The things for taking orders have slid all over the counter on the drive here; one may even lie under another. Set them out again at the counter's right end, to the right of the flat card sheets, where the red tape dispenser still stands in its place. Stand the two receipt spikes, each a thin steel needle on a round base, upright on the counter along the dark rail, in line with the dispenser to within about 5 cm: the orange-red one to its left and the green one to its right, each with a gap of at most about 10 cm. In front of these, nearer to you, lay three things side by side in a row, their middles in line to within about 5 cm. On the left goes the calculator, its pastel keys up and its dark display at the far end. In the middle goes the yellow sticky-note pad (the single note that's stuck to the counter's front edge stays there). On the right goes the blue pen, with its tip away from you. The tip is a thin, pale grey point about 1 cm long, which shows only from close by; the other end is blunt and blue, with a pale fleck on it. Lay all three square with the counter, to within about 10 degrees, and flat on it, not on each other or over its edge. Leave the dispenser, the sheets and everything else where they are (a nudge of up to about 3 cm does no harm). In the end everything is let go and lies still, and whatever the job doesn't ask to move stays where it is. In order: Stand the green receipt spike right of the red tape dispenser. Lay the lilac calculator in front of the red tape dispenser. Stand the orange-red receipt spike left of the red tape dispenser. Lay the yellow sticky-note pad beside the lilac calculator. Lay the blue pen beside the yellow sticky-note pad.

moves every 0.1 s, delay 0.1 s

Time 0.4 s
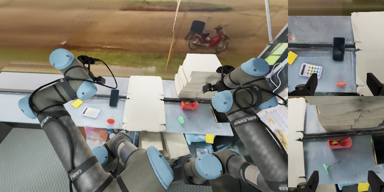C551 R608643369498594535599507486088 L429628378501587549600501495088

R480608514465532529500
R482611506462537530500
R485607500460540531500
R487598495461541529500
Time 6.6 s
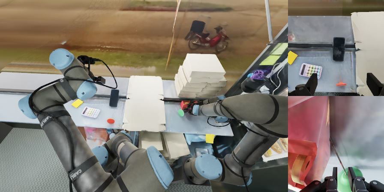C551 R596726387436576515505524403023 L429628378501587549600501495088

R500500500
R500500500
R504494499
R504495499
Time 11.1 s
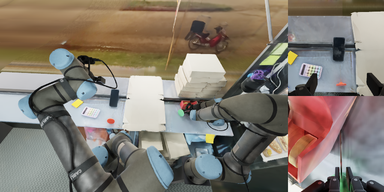C551 R594728386444579523531546417015 L429628378501587549600501495088

R498502501
R498502501
R498502501
R498501501
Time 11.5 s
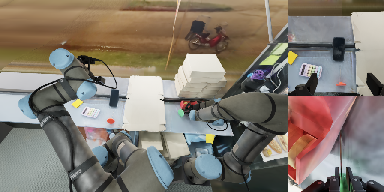C551 R593729386444579523531546417015 L429628378501587549600501495088

R499502501
R498502501
R499501500
R499500500
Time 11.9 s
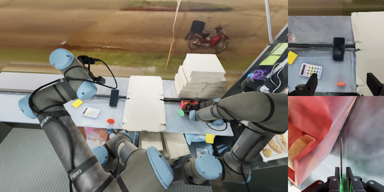C551 R593730387444579523531546417015 L429628378501587549600501495088

hold
hold
hold
R499500501500500500485
R499499502500500500485
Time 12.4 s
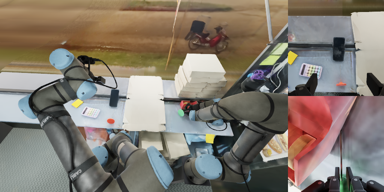C551 R593730386444579523531546417015 L429628378501587549600501495088

R499499502500500500485
hold
R500497500
R500494499
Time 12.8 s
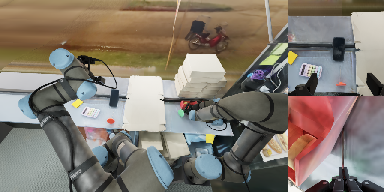C551 R593730387444579523531546417003 L429628378501587549600501495088

R502480496502500500497
R503469493503499500497
R511455488508496499497
R518450485511494498497
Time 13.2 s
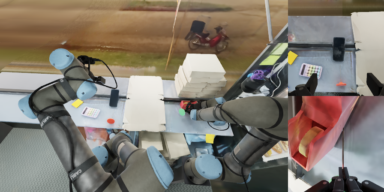C551 R593722385443579525532548419003 L429628378501587549600501495088

R525445482516491496497
R526446481517491496497
R527447481518490496497
R528447481517490496497
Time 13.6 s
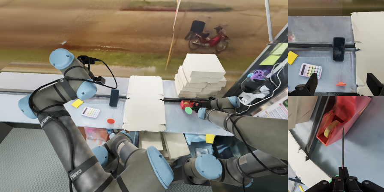C551 R601703379444576533542561433003 L429628378501587549600501495088

R528447482517490496497
R527447483517490496497
R521460487514492497497
R515470491510494498497
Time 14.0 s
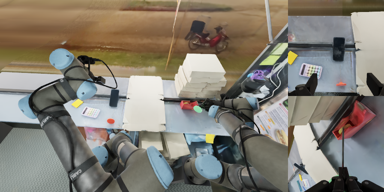C551 R611685372442571541553571453003 L429628378501587549600501495088

R508486496505498499497
R504493498
hold
hold
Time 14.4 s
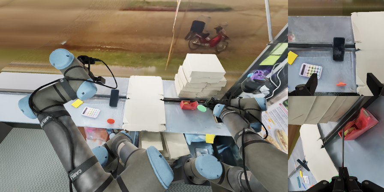C551 R614679371442569544555573460003 L429628378501587549600501495088

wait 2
R501500502501499500497
R504502507504498498497
R509505514508496496497
R515508521513494494497
R519512525517491492497
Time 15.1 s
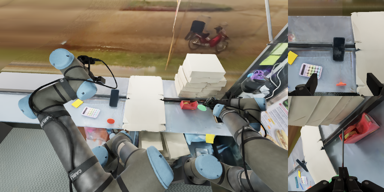C551 R616680374443567547559573466003 L429628378501587549600501495088

R522514530521490489497
R524516531524489487497
R526519530525488485497
R527522527526487484497
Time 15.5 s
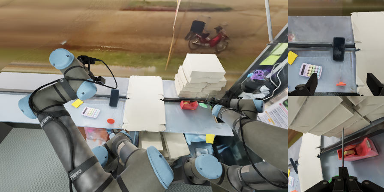C551 R624686384445562557572570493003 L429628378501587549600501495088

R527524524527488482497
R526525521527488481497
R524526516526489480497
R522526511524489480497
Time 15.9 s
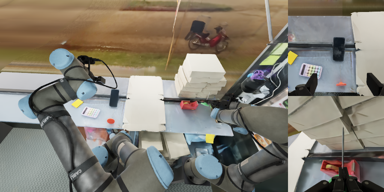C551 R633694392449553568584548526003 L429628378501587549600501495088

R520524507523490481497
R517522504521491482497
R513520502518493484497
R510518500515494486497
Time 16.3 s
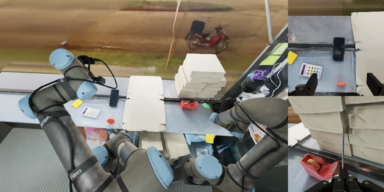C551 R640702395451544575587517546003 L429628378501587549600501495088

R507513499511496490497
R505508499507497494497
R502503500503499497497
hold
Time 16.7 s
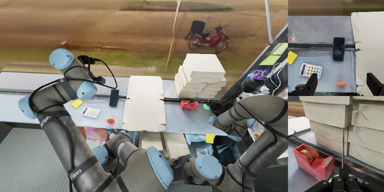C551 R642707394453540579586501551003 L429628378501587549600501495088

hold
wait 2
R499503502
R500507503
R500511505
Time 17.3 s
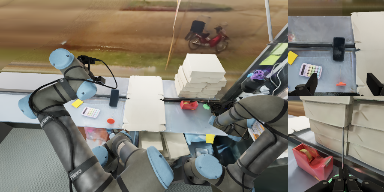C551 R642707395453540579586500551003 L429628378501587549600501495088

R501513506
R500515508
R501515508
R501515508
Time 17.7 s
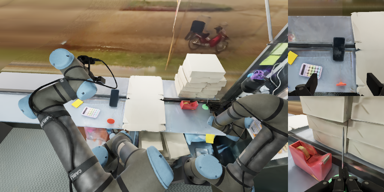C551 R642712397453540579586500552003 L429628378501587549600501495088

R501514507
R500515507
R500515508
R501515508
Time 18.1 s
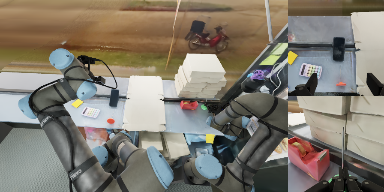C551 R642717399453540579586500552003 L429628378501587549600501495088

R501515508
R501513505
R500510504
R500507502
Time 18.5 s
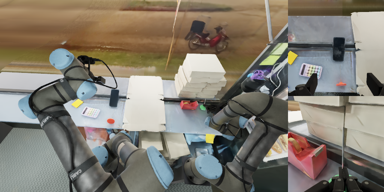C551 R643721401453540579586500552003 L429628378501587549600501495088

R500506502
R500505501
R501504500
R501502500
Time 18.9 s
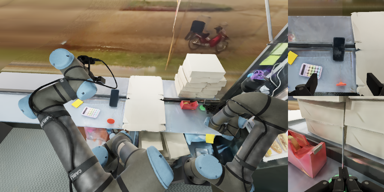C551 R643723402453540579586500552003 L429628378501587549600501495088

hold
R501501500499500501525
R501501500499500501525
R501500500499500500525
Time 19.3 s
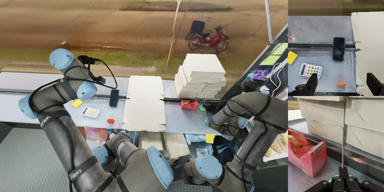C551 R642724402452540578586501552008 L429628378501587549600501495088

R501499501500500500515
R501497499
R501497497
R506489490500500500540
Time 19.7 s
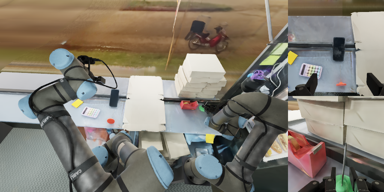C551 R643723402452540578586501552028 L429628378501587549600501495088

R509481484500500500540
R515469475500500500540
R517463471500500500540
R516466474500500500534
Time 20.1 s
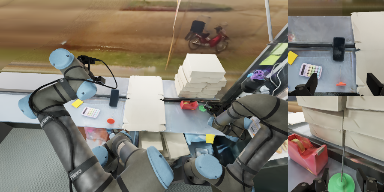C551 R647716396452540578586501552059 L429628378501587549600501495088

R512474480500500500522
R505488490500500500509
R502495495
hold
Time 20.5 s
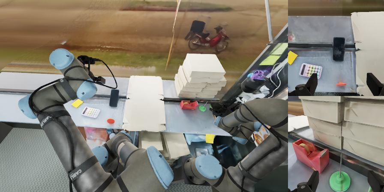C551 R651707389453540579586500552087 L429628378501587549600501495088

hold
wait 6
R501497500
R502489499498501499500
R505477497496502498500
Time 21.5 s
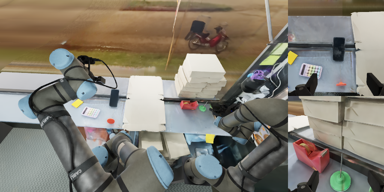C551 R651707389452540578586501552087 L429628378501587549600501495088

R506466493495503497500
R505459489494503497500
R503455483493503497500
R501453478492503496500
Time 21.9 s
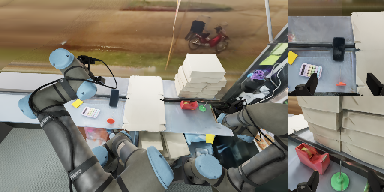C551 R652696386456547577587502549087 L429628378501587549600501495088

R498456473492503496500
R495461471493503496500
R493468472494503497500
R493475476495502497500
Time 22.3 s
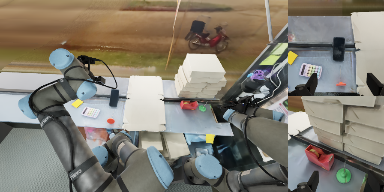C551 R651681377461556573589503546087 L429628378501587549600501495088

R495484484497501498500
R498492492
R500498498
hold
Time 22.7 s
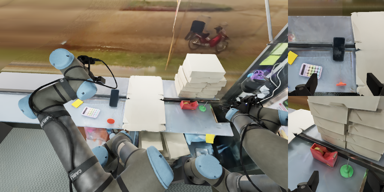C551 R649676372463560571590503544087 L429628378501587549600501495088

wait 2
R501497500
R503494501499501500500
R507487502497501499500
R510480503495502498500
R511472502494502497500
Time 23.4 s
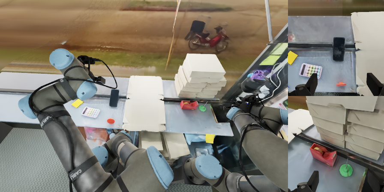C551 R651674372464562570590503543087 L429628378501587549600501495088

R511467500493503496500
R512460497492503496500
R510455493492503495500
R507449487491503495500
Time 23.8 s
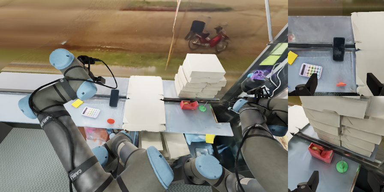C551 R655662371469569565592503540087 L429628378501587549600501495088

R504446481490503495500
R501443475490504495500
R497442469490504495500
R493443463490503494500
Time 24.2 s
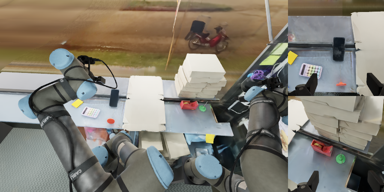C551 R656643364476579557593503535087 L429628378501587549600501495088

R490444458490503494500
R488448455491502494500
R486452454492503495500
R485458455493502495500
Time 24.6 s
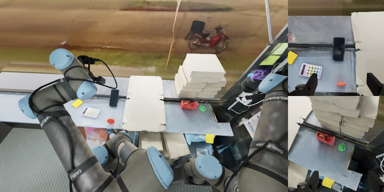C551 R653624349484587547595500532087 L429628378501587549600501495088

R485465458494502496500
R487471464495501496500
R491479472496501498500
R494486483497500498500
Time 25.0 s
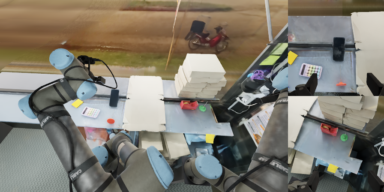C551 R648612334489591541595498530087 L429628378501587549600501495088

R497494492
R499497498
hold
hold
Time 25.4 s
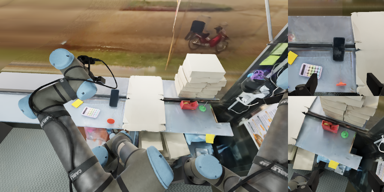C551 R647610331490592539595497530087 L429628378501587549600501495088

hold
L498502501500499499500
L491509506498495498500
L481519512496490495500
L470531518494485493500
L462541521493480491500
L456551523491476490500
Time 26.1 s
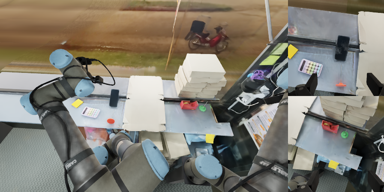C551 R647609331490592539595497530087 L421635383501590545600495509088

L452560522489473489500
L450568520488470489500
L450575517488468490500
L453580513488467491500
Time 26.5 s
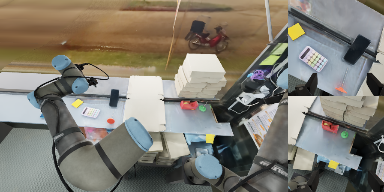C551 R647609331490592539595497530087 L404657391500595532589486543088

L456584508488467492500
L461585503488467493500
L466583498488468494500
L472578494488470495500
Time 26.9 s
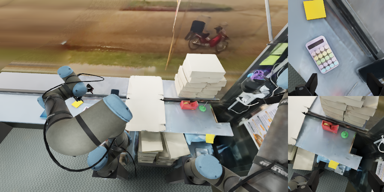C551 R647609331490592539595497530087 L389686393499598518563487577088

L478571491489472496500
L483562489491476497500
L488552489492480498500
L491539491494486499500
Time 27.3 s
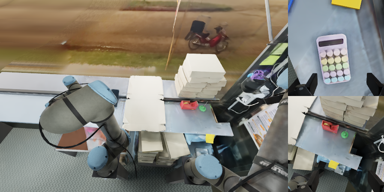C551 R647609331490592539595497530087 L381711391500600504533496594088

L495524494496491500500
L498511497499496500500
L500504498
hold
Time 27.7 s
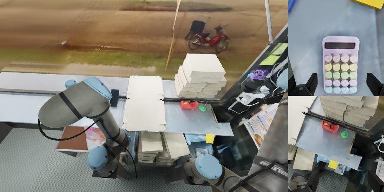C551 R647609331490592539595497530087 L379719389500600500523500597088

hold
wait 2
L501504500497501500500
L501508501494501501500
L501513501491501502500
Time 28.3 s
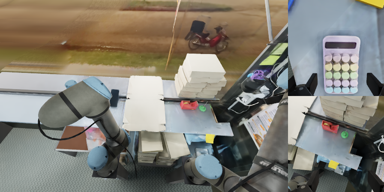C551 R647609331490592539595497530087 L379720388500600498523502597088

L501515502490500503500
L501516501489500503500
L501515502489500503500
L501513501492501502500
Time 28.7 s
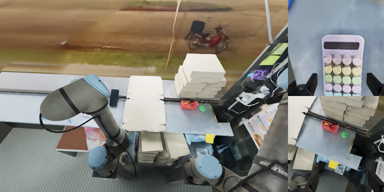C551 R647609331490592539595497530087 L380725389497599486523515596088

L501512501494501501500
L500510501
L499509501
L500508501
